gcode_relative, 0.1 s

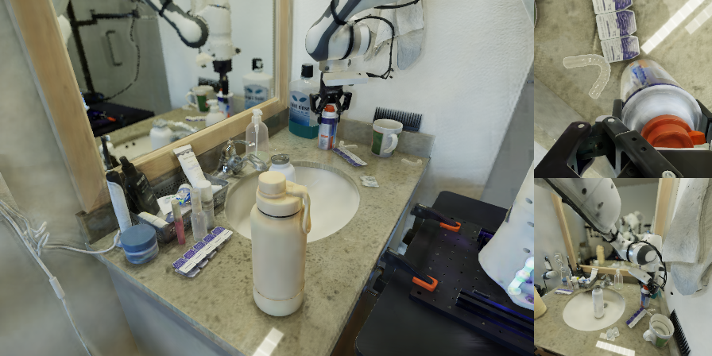R 591 -342 99, -1 0 -100, 65 76 0, 63. Camera 112 617 495, 53 -68 -51, -79 -61 -1

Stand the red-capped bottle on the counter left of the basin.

G91 G1 X0.0 Y0.0 Z0.0 A0.0 B0.0 C0.0 S22.7
